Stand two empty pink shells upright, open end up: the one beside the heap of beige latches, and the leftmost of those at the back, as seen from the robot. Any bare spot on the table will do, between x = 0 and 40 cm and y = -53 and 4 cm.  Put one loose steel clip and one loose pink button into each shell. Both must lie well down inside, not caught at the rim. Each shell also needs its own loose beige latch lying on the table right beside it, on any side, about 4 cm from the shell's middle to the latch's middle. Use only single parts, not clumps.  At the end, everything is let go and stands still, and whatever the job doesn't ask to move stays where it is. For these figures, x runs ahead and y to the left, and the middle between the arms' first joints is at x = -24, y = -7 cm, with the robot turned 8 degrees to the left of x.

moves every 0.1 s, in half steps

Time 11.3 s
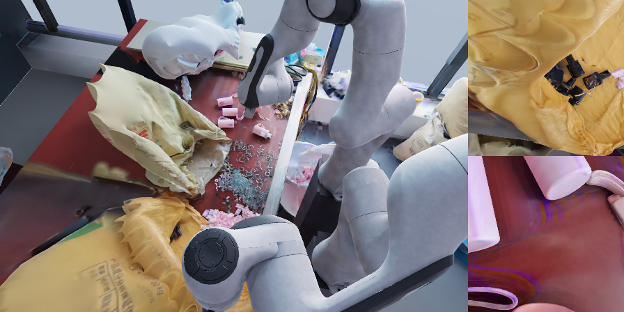C557 R517743471480597512527494596031e565600432 L494674283500600500518500598078e605589313

R495500509518462534490
R494498503514462537490
R496496496508462539490
R497494492504464542490
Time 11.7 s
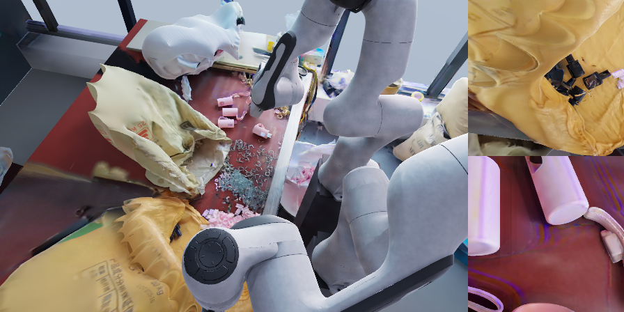C557 R517741473461591514510489599031e581606446 L494674283500600500518500598078e605589313

R499490490501466546490
R501488488497468549490
R501486488493470551490
R501486486491472553490
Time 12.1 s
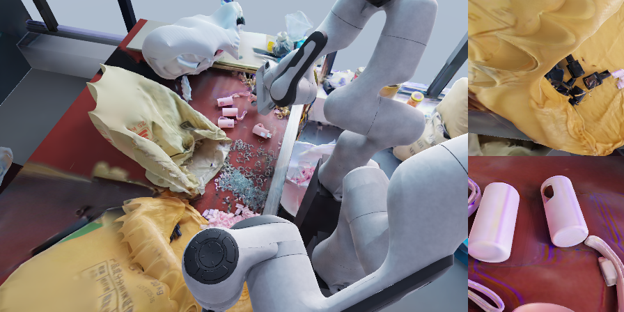C557 R518738474441580507497489599031e606616455 L494674283500600500518500598078e605589313

R496490484485474556490
R493490487484476558490
R487490489482480560490
R481490494480482562490
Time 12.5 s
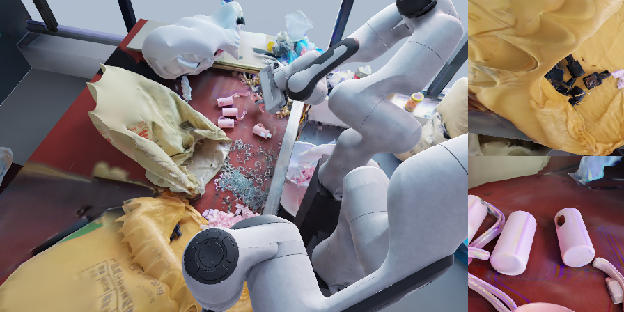C557 R521736473424565495489494599031e636636453 L494674283500600500518500598078e605589313

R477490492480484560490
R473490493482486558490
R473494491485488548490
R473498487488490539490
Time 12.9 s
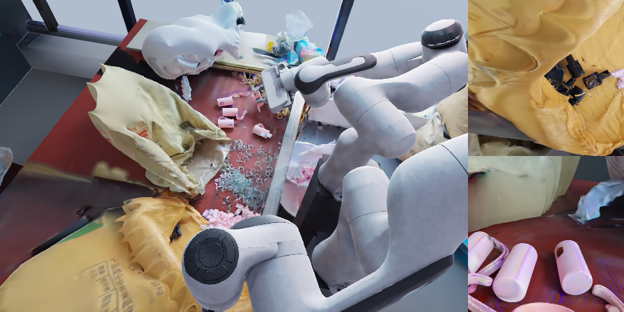C557 R521735474411544488486499599030e656662443 L494674283500600500518500598078e605589313

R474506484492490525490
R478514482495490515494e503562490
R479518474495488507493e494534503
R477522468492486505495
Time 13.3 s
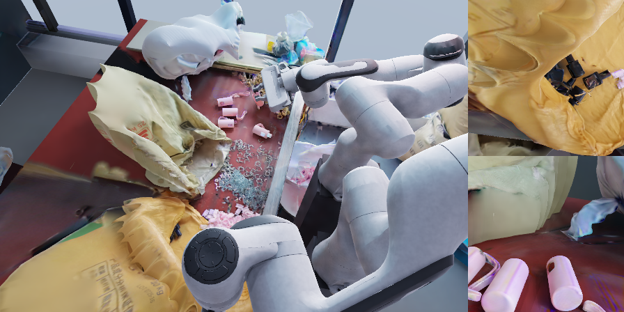C557 R520734476408537489486497599027e659670439 L494674283500600500518500598078e605589313

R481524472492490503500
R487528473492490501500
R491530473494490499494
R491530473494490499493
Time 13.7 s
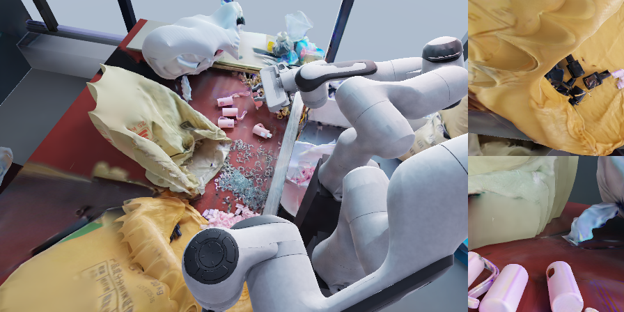C557 R519734476407535488486497599030e659672439 L494674283500600500518500598078e605589313

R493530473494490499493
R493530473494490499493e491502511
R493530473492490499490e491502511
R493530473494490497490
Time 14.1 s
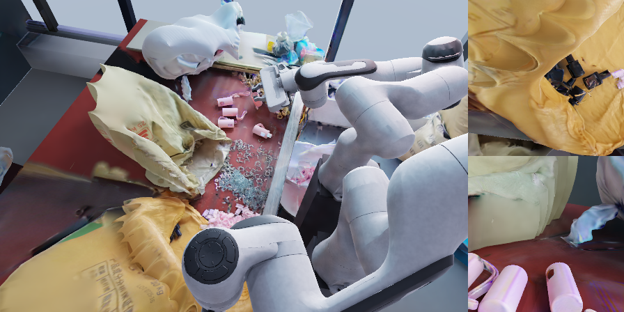C557 R518734476407534488486497599030e659672439 L494674283500600500518500598078e605589313

R493530471494490497490
R493530471494490497490
R493530473493490495490
R493530473493490495490
R493530473493490495490
R493528473493490495490
R493528473493490495490
R493528473493490495490
R493528473493490495490
R497510486496496498490
R500490500500500500490
R498484498
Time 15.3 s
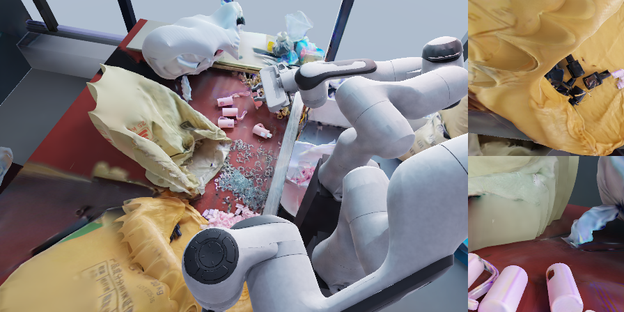C557 R518734476407534488486496599030e659672439 L494674283500600500518500598078e605589313

R496480496498500502490
R491482489495500507490
R486486479491498511490
R481490476489498513490e503528492
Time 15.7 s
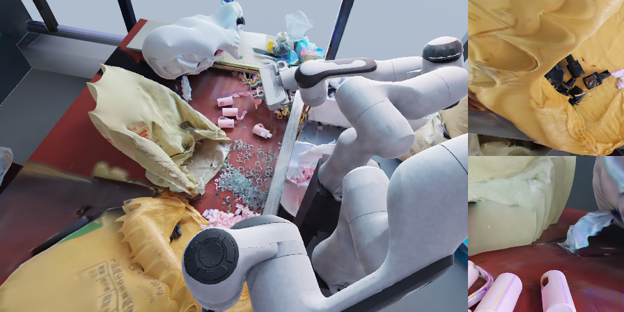C557 R518732477406533489487497599030e659673439 L494674283500600500518500598078e605589313

R479492472490498517490e501536490
R481494472491496515490
R485496475493496511490
R492498477495496509490
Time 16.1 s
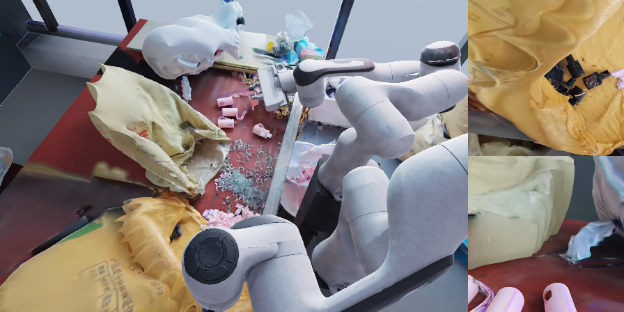C557 R515732476405527488487498599030e658676439 L494674283500600500518500598078e605589313

R496502478494496505490
R498506480496496504490e502502498
R498508482496496502490
R498508482496496502490
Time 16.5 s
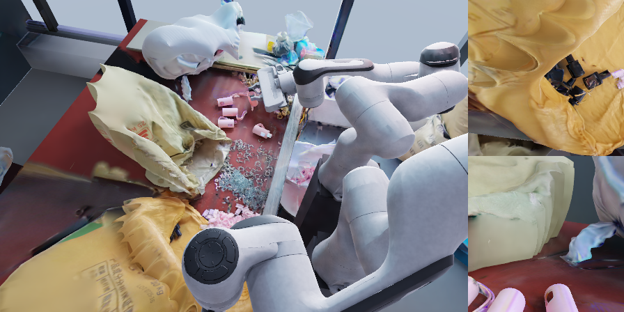C557 R515732475404525488487499599030e658677439 L494674283500600500518500598078e605589313

R498504482
R498504482
R496504482
R496504482
R496504482
R496504482
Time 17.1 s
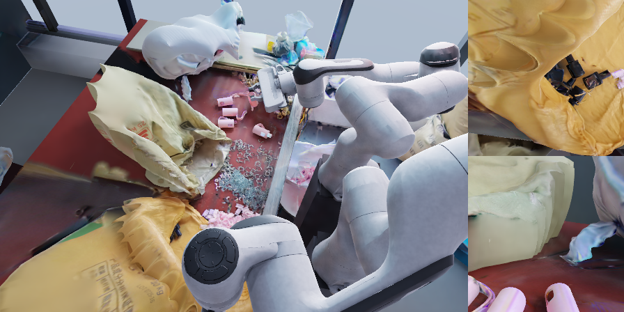C557 R515733475404525488487499599030e658677439 L494674283500600500518500598078e605589313

R496502484
R497500486
R497498490
R499498494
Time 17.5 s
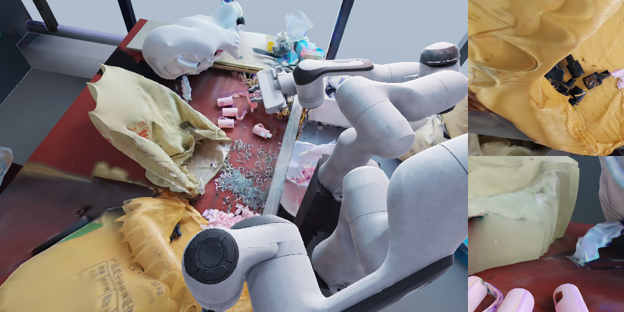C557 R515733473404525486486500599030e658677439 L494674283500600500518500598078e605589313

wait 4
R500504502
R500506502
R500508502
R500510502
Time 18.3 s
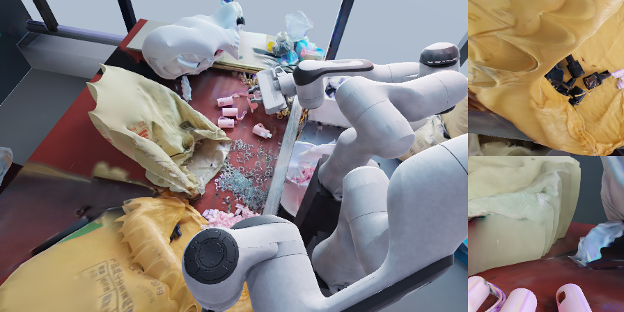C557 R515733473404525486485500599030e658677439 L494674283500600500518500598078e605589313

R500508502
R500506504e497494506
R499504506e497494506
R499504506
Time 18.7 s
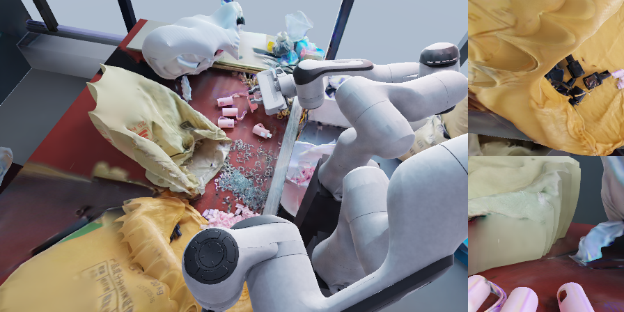C557 R515734472404524486486500599030e658677439 L494674283500600500518500598078e605589313

R498504504
R498504504
R498504504
R498504504
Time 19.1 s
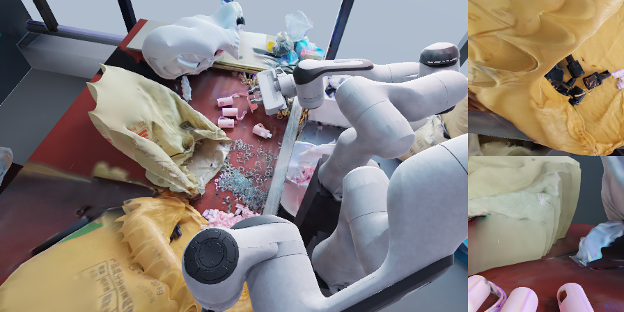C557 R515734472404524486486500599030e658677439 L494674283500600500518500598078e605589313

R500504504
R500504504
R500504504
R502504504
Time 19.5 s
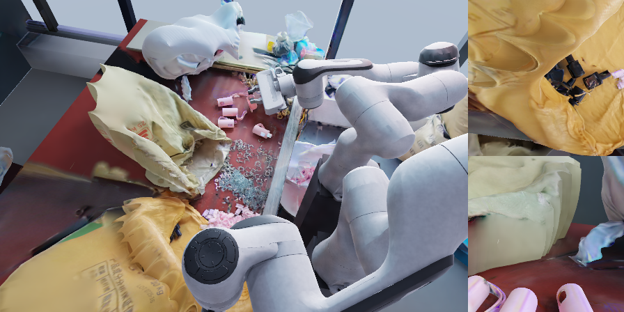C557 R514734473404524486485500599030e658677440 L494674283500600500518500598078e605589313

R502504504
R502504504
R502504504
R502504504500500498517
R504504504500500498517
R502504504500500498515
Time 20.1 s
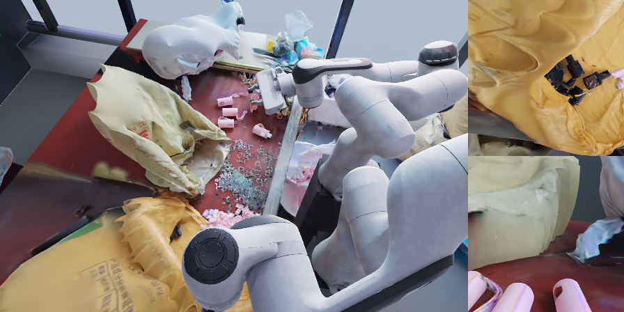C557 R515735474404525486486500599048e658677440 L494674283500600500518500598078e605589313

R500498496
R497492490
R497490488
R499490490
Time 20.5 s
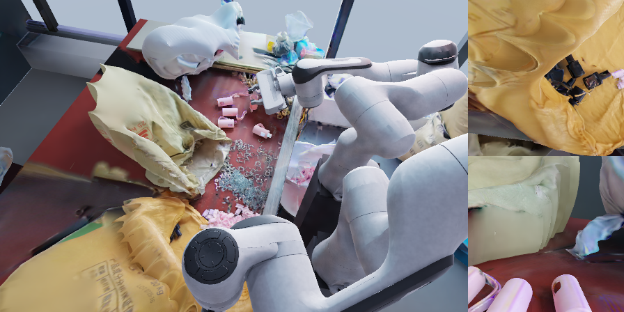C557 R515735474405526486485500599045e657676441 L494674283500600500518500598078e605589313

R499490492
R512474495
R524458498
R524458498499502488500
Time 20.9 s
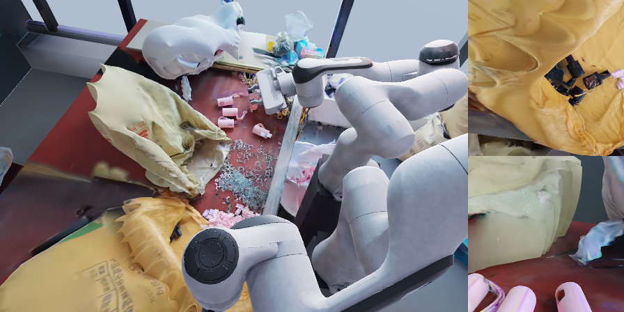C557 R515733473404525486485500599045e658674441 L494674283500600500518500598078e605589313

R520464496499500474500e490384521
R516476498500502458500
R514484503503502447500
R519490508504502439500
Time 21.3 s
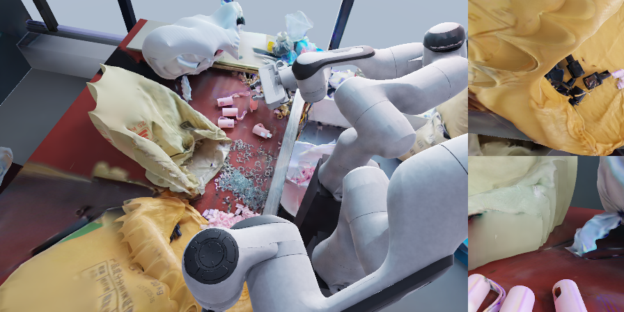C557 R517729474408538487487503599045e655659444 L494674283500600500518500598078e605589313

R526494516504502435500
R536498521505506433500
R545502524505508433500
R550504521507510433500
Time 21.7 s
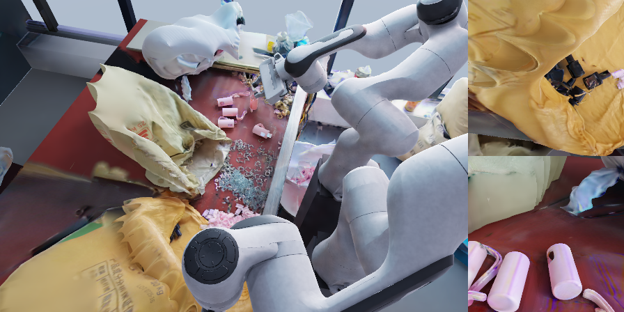C557 R519728476420559489490505599045e644636449 L494674283500600500518500598078e605589313

R552506521507510433500
R554504517508512435500
R554502515508512435500
R555500511508514435500
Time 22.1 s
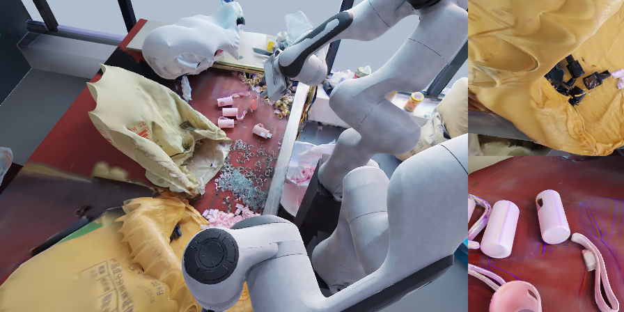C557 R527730478441581494497506600045e623611444 L494674283500600500518500598078e605589313

R559500506508512435500
R561502504506512437500
R559500504504510443500
R551498505505510451500
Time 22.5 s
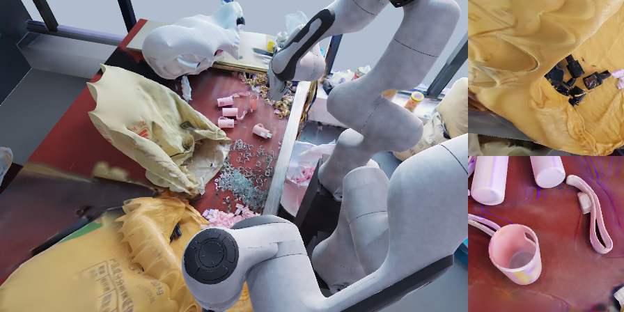C557 R534731478465593498503504600045e604597435 L494674283500600500518500598078e605589313

R535494505505508465500
R528494501503506474500
R524496500502506476500
R526500497500506476500
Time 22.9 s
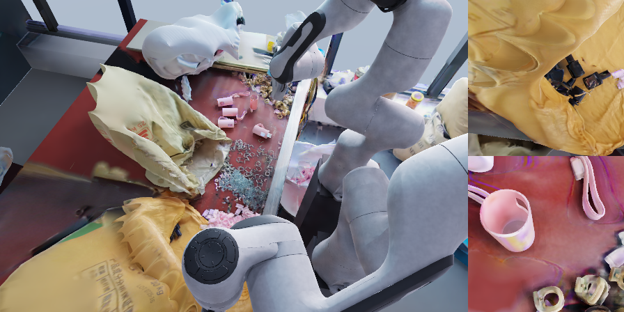C557 R538731479477597501507501600045e593592428 L494674283500600500518500598078e605589313

R526500497499506474500
R524498498499506474500
R516496498500504480500
R510496501501502486500
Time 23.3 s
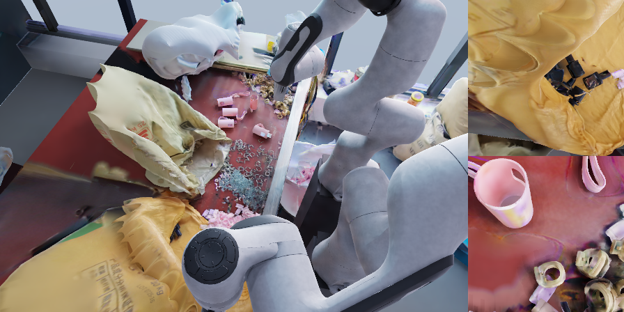C557 R541731478486599501510500599045e588591425 L494674283500600500518500598078e605589313

R506496501499500492500
R504498502499500494500
hold
hold
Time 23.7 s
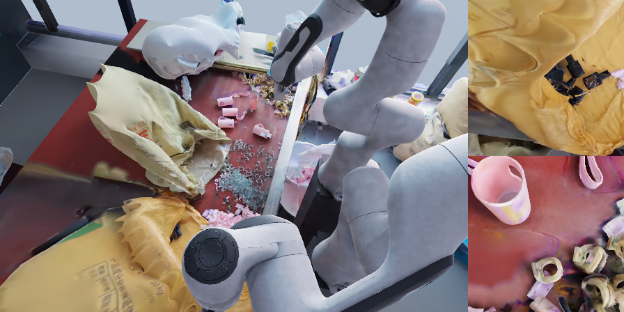C557 R542731478488599502510499599045e588590424 L494674283500600500518500598078e605589313

hold
hold
hold
hold
